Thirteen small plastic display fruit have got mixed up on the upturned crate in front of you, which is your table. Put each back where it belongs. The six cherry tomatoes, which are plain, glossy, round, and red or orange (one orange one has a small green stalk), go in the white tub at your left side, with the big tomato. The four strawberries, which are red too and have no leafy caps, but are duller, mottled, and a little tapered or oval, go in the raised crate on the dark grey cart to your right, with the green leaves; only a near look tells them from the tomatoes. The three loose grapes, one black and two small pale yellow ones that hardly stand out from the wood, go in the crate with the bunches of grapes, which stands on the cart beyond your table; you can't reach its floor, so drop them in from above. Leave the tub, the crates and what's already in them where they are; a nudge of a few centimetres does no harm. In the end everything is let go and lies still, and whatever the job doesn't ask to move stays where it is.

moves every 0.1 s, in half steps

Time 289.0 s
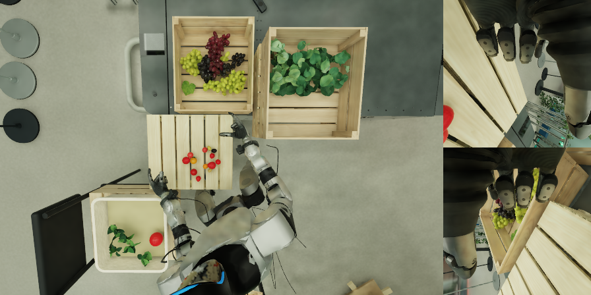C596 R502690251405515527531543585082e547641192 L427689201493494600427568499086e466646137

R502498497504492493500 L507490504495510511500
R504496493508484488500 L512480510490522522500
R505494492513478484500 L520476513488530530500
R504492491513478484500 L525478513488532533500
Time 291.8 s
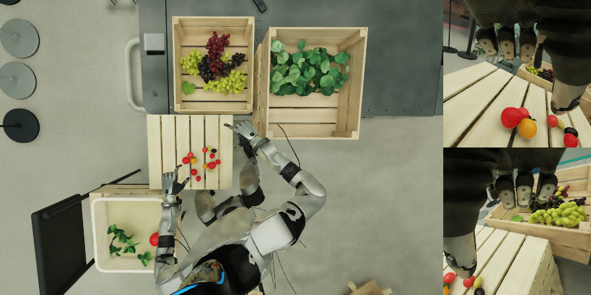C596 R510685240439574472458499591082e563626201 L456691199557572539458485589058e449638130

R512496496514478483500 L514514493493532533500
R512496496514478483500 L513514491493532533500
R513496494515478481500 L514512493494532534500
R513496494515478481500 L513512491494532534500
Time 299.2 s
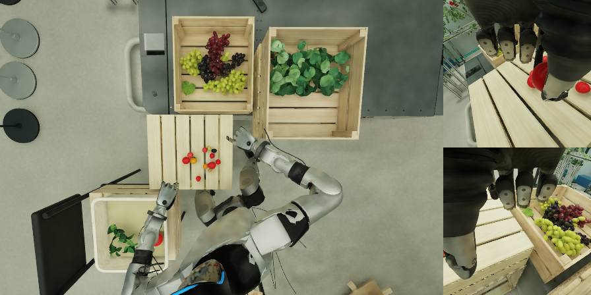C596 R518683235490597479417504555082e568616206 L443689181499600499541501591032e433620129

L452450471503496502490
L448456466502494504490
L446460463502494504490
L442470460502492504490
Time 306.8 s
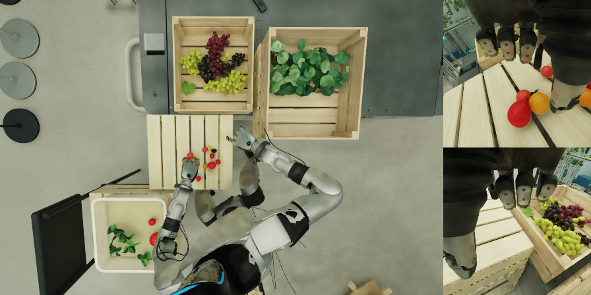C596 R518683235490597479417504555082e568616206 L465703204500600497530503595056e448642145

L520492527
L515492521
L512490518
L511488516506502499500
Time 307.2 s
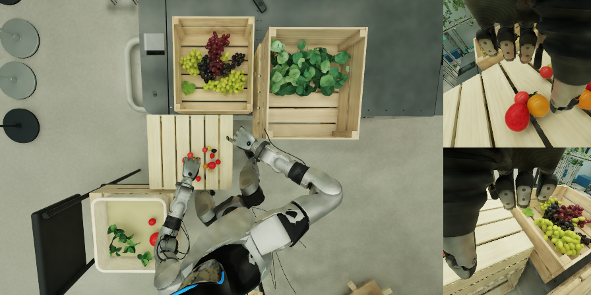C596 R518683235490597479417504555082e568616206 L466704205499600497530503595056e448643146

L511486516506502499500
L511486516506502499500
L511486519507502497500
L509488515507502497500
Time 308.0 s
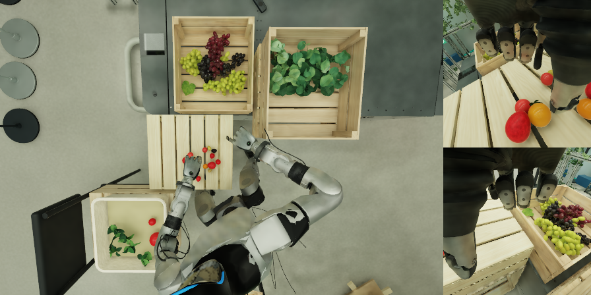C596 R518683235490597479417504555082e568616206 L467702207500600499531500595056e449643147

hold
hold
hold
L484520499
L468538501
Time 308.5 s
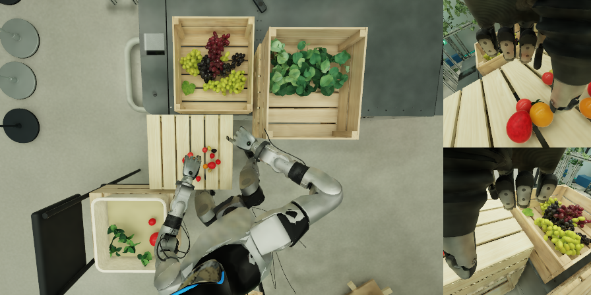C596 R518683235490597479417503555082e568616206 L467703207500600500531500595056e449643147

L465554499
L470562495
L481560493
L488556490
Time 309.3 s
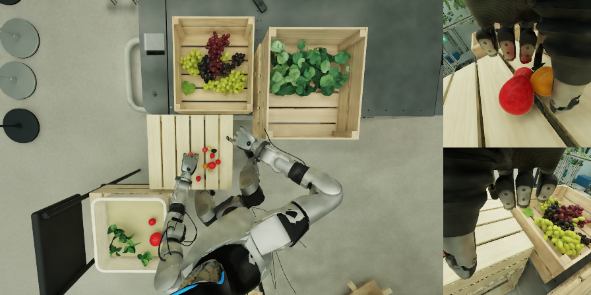C596 R518683235490597479417503555082e568616206 L462718208501600500530500595056e455645159

L497510493498502503482
L498504496498502503482
L499502497499502502493
hold
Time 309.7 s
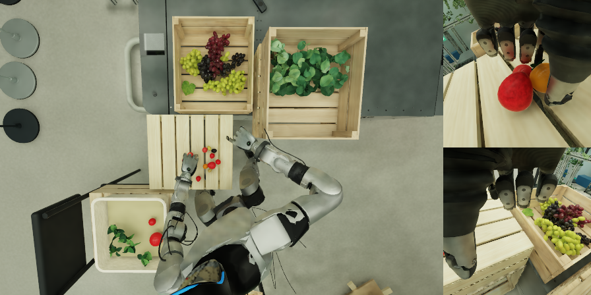C596 R518683235490597479417503555082e568616206 L462719207500600500530500595041e456645160

hold
hold
L498502499500500500460
L498502499500500500460
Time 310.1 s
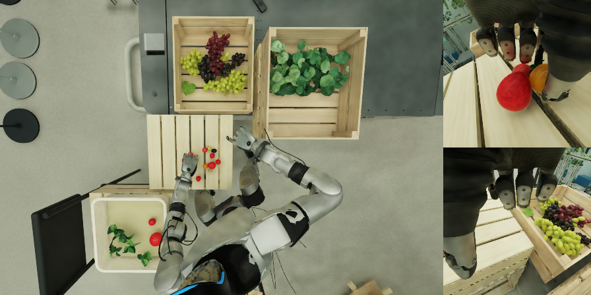C596 R518683235490597479417503555082e568616206 L461719207500600500531500595033e456645160

L498500499500500500470
L500500500499500502470
L503500499500500500470
L501484498
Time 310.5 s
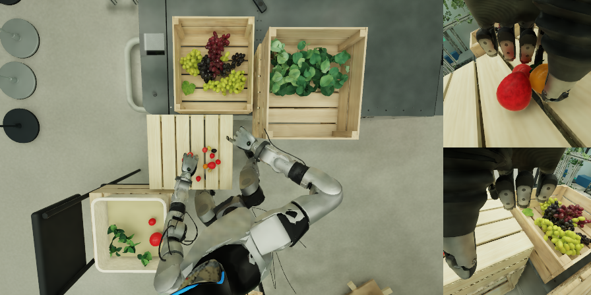C596 R518683235490597479417503555082e568616206 L461719207499600499531501595033e455645159

L501466498
L504434505
L511414512
L513434513
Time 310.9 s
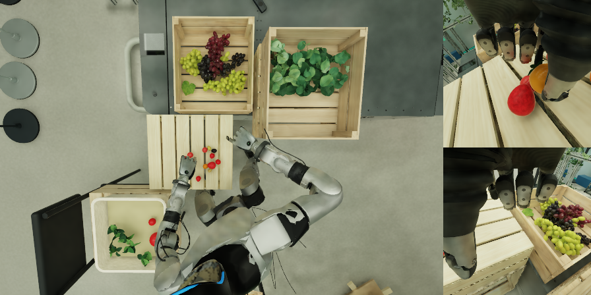C596 R518683235490597479417503555082e568616206 L461710206498600498532502595033e449643151

L512464515503500495490
L505488508
L498494503
L497494505
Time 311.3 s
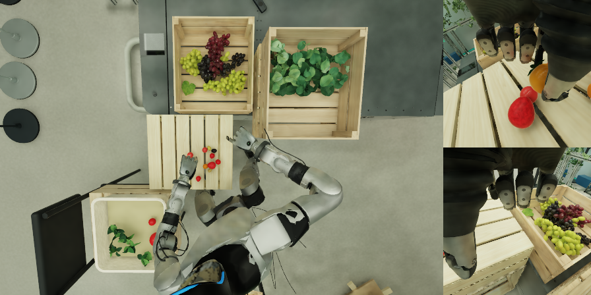C596 R518683235490597479417503555082e568616206 L462707207500600499532501595033e448643150

L495496504
L496498502
hold
hold
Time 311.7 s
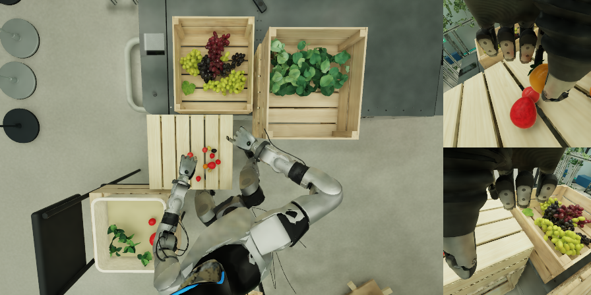C596 R518683235490597479417503555082e568616206 L462707207500600499531501595033e447642149

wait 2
L479490484503500499490
L460482467504500498490
L452470460506500494490
L456464465507500493490
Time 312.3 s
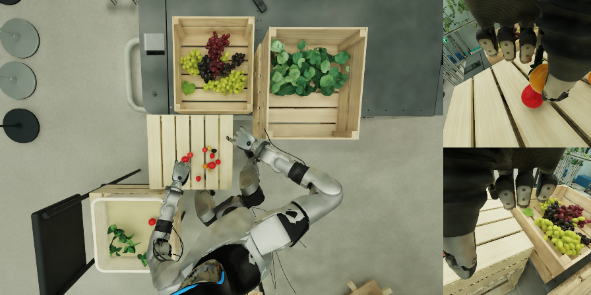C596 R518683235490597479417503555082e568616206 L454704201501600500531500595033e443639143

L457458467507500493490
L457456467507498493490
L458454466507498493490
L460454467507498493490
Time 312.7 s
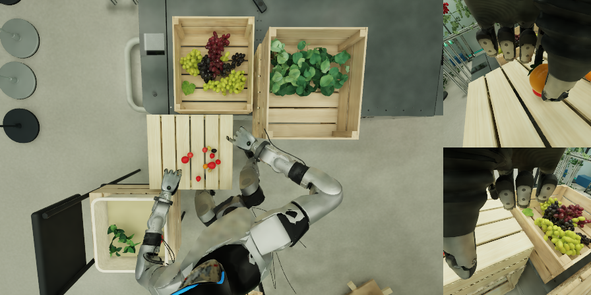C596 R518683235490597479417503555082e568616206 L445697193504600503530496595033e437631136

L458454466506498494490
L456454465506498494490
L456456462505498496490
L455456459505496496490
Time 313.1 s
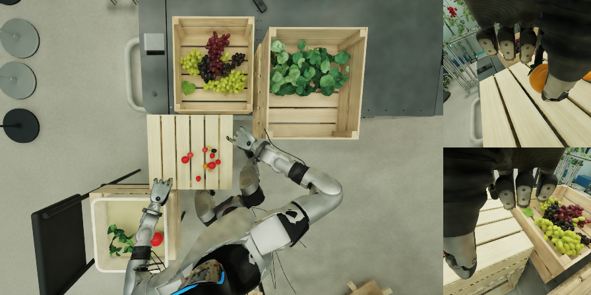C596 R518683235490597479417503555082e568616206 L438689185506600504530494595033e433622130

L457460456505496496490
L454462454504494498490
L453466451504494498490
L453470448503494499490
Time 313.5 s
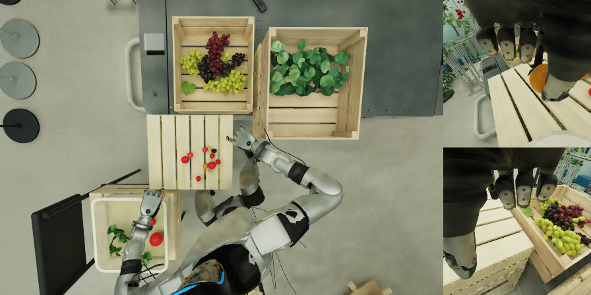C596 R518683235490597479417503555082e568616206 L431683176509599506527492596033e431613127

L451480443503494499490
L451486440502492501490
L452496434501492503490
L452502431500490504490
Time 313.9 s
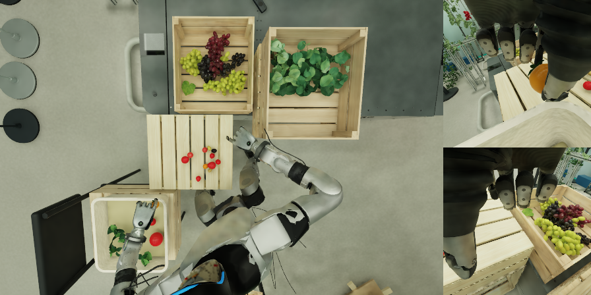C596 R518683235490597479417503555082e568616206 L425681166510599508524490597033e431609125

L454514427498490506490
L459526426496490507490
L467542426493490507490
L472550429493488507490
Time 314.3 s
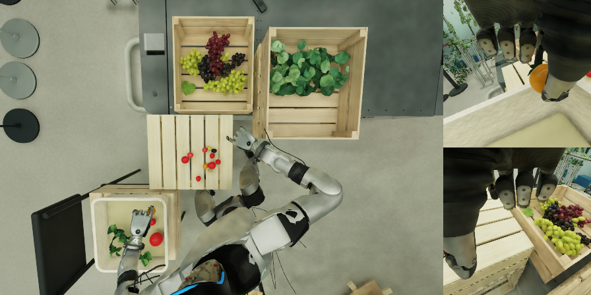C596 R518683235490597479417503555082e568616206 L420686157508599510518488598033e433613124

L477558443492488509490
L481556452490490508490
L484548459490494508490
L488540466488494507490
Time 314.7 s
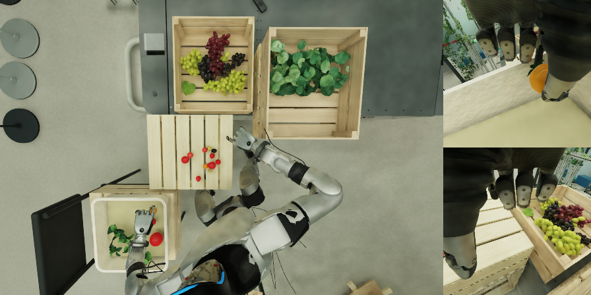C596 R518683235490597479417503555082e568616206 L418695153504599510512489599033e436623126

L494534472490494505490
L494528480491496506490
L492524478492496505490
L494520480492498505490
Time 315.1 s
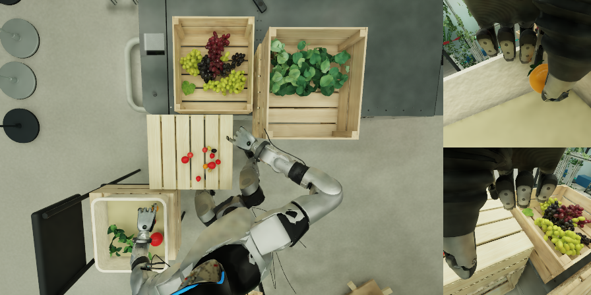C596 R518683235490597479417503555082e568616206 L418699154502599510510490599033e438627128

L494518480491498503490
L496518481491498503490
L496514481492498505490
L495512478493498503490
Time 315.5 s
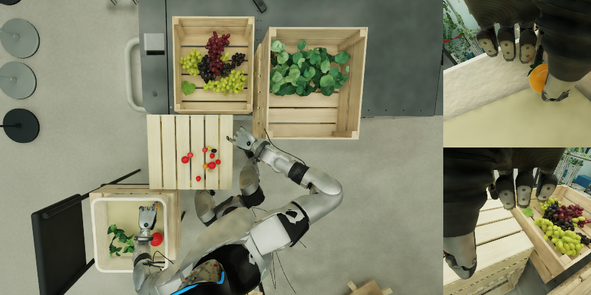C596 R518683235490597479417503555082e568616206 L418702154501600509509491599033e438630130

L494508480493498503490
L497506479492498502527
L497504479492500502527
L496502481494500501520
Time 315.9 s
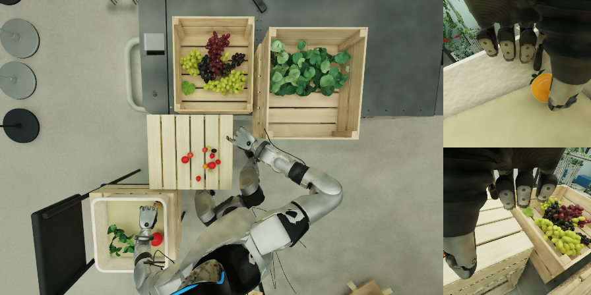C596 R518683235490597479417503555082e568616206 L418703154501600508509492599051e439630130

L494502480493500503505
L497502479494500501500
L498502484
L497500491
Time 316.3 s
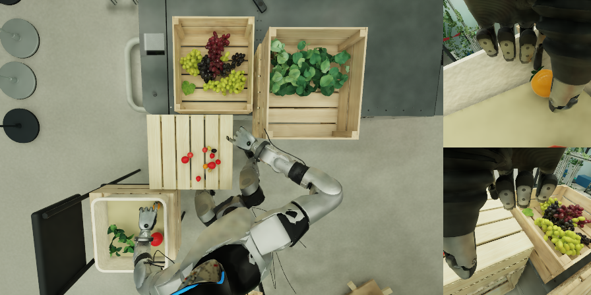C596 R518683235490597479417503555082e568616206 L417703152500600507508493599053e439630130

L500500496
hold
hold
hold
